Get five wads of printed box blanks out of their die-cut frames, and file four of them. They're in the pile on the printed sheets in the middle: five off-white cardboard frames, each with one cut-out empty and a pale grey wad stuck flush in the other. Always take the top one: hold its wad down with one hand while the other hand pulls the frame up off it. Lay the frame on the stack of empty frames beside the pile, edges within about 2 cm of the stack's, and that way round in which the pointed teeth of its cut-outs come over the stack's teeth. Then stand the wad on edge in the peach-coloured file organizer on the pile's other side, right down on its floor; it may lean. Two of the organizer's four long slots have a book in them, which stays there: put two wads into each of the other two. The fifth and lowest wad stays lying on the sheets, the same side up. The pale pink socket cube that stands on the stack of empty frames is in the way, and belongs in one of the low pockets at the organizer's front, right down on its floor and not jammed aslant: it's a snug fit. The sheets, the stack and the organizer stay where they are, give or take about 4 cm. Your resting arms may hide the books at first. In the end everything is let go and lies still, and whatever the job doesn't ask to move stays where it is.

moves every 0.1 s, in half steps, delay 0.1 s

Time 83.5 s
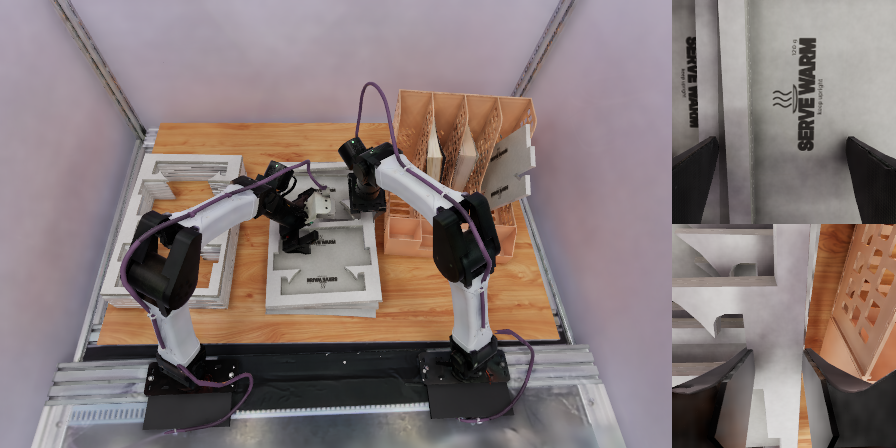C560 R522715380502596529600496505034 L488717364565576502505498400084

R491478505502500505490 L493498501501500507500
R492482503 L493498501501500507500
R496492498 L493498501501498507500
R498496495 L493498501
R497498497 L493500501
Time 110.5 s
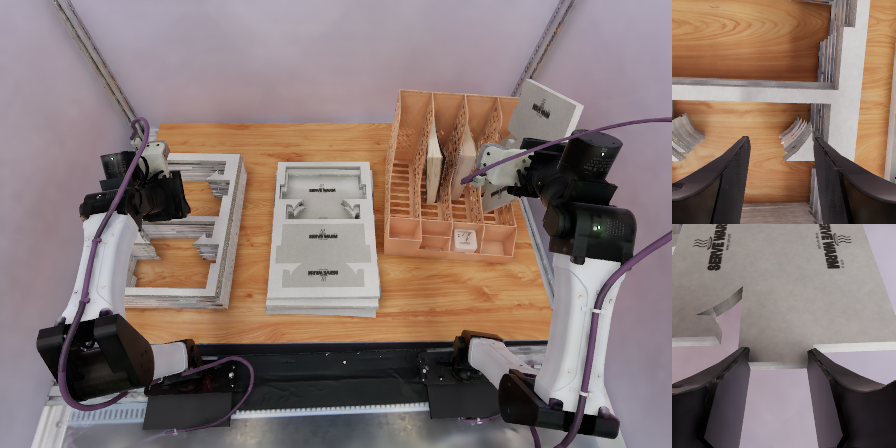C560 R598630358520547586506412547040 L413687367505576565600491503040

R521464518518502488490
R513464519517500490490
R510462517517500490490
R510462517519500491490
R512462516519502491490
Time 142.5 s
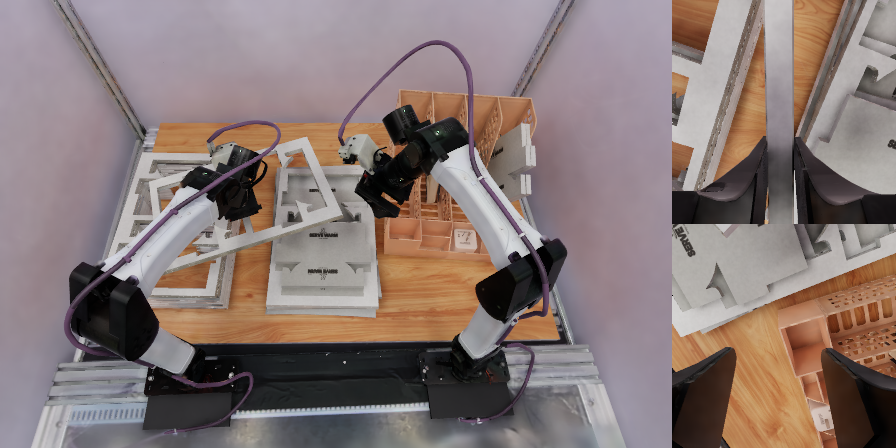C560 R525675362456588517535499594062 L448693369482582554593496537012

R492510455493454506500 L423490510509426519490
R492510455493454506500 L420488508508424521490
R490510454493454506500 L411488509507424523490
R488510453492454508500 L403490507506424525490
R486538459492464508500 L396492502506424527490
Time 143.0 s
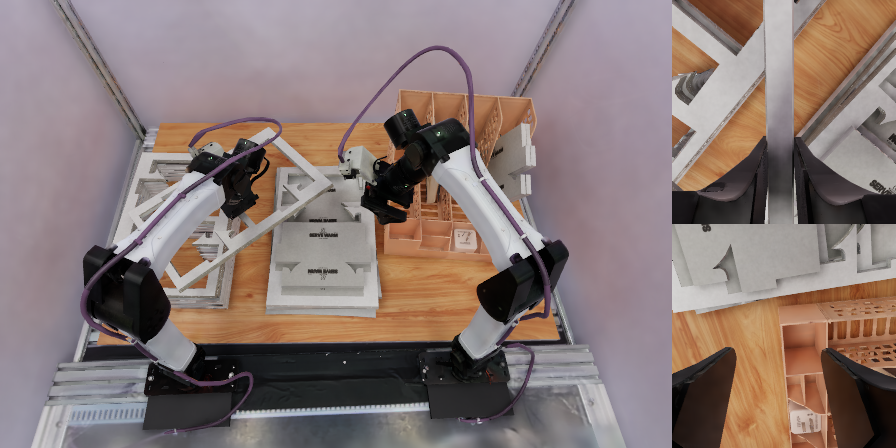C560 R526676359455589508513497599062 L443693370466584543574496567012

R485566465492474508500 L393490500505426528490
R480590471490484507500 L382492500505428528490
R472592485495488511500 L372492498502430529490
R465584495499490513500 L368492496501436531490
R468574499500492515500 L375492495499446532490
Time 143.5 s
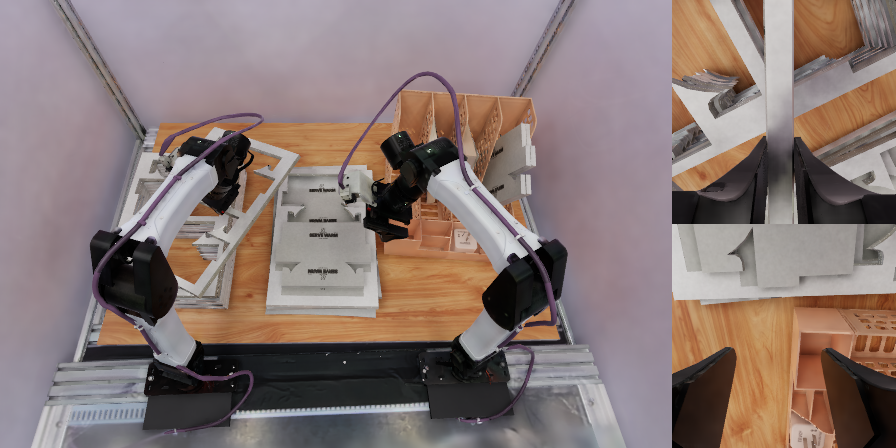C560 R527689354457590500503502600062 L430695371454585525543497590012

R468560499502492516500 L391492493499456532490
R470536498502492516500 L416488491497470531490
R472530494501492513500 L430486491497478531490
R471526491499492513500 L437484489496484533490
R473532486497492512500 L437486489494486532490
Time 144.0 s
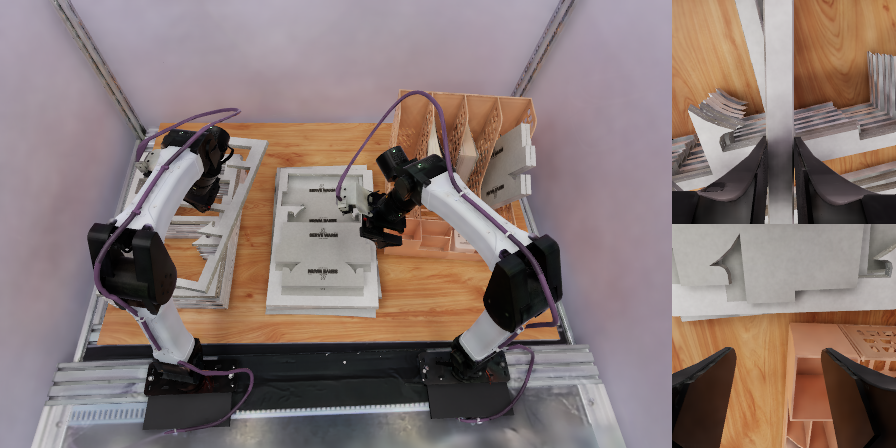C560 R525698356455590502503499600062 L421696372449585515523496597012

R477532483495494511500 L435486489494486532490
R481530485493494510500 L434486490494488532490
R481526485493494510500 L437486489494488532490
R481526483493494510500 L439486490494488532490
R482530481491494509500 L439486488494488532490
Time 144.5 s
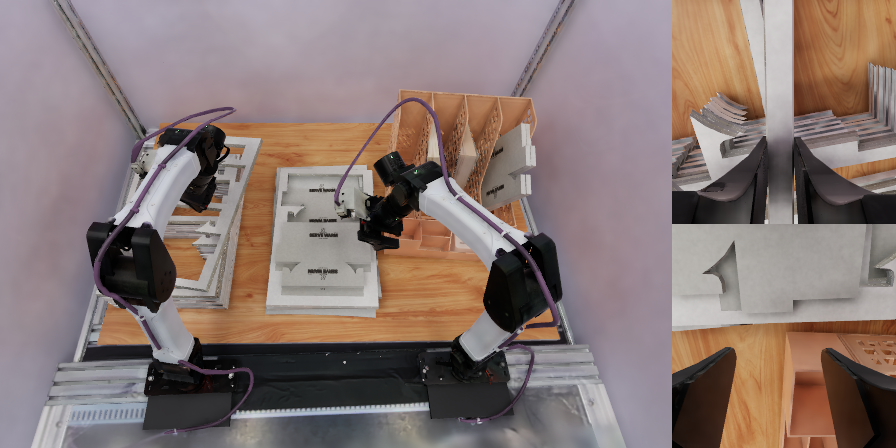C560 R524702356455589503502498600062 L419696373449585513519496598012

R483526479491494509500 L441486489492490532490
R482518481491494509500 L443486486492492532490
R482514481491494509500 L447484487492494532490
R483512479491494509500 L449486486492494532490
R484514477490494509500 L449486486492494532490
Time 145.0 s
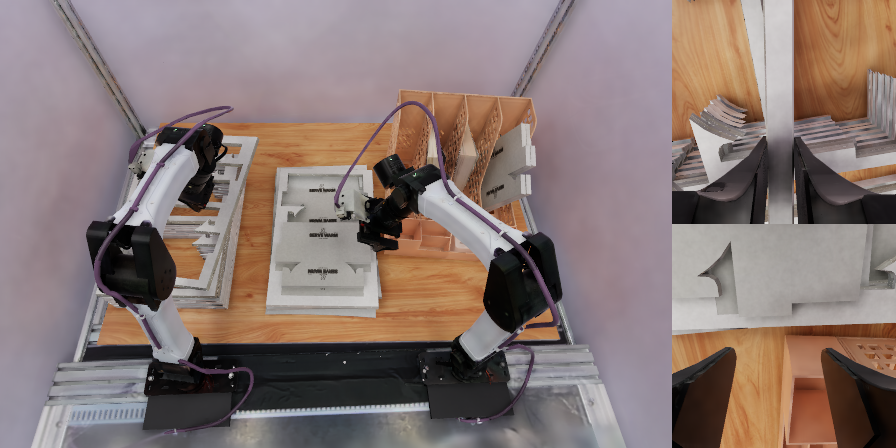C560 R524704356454589504502497600062 L418696373449585512517496599012

R484514477490494509500 L449486486492494532490
R486512478490496507500 L450486489494496532490
R489506486493496506500 L456484491496496529490
R492504492 L462484496499498526490
R496502498 L470484500502498521490
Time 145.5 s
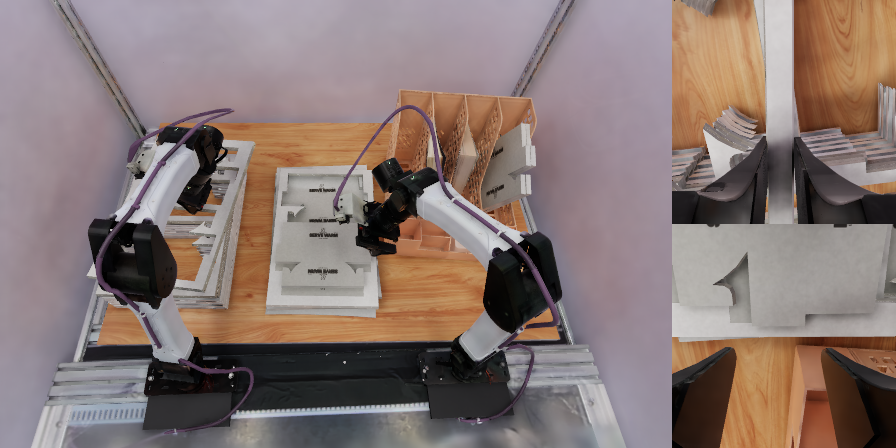C560 R522705354452587499500501600062 L415696371443582508515500599012

L475488502502500516490
L481492503501500512490
R502504501 L488494501501500507490
R502504501 L495496502
R502504501
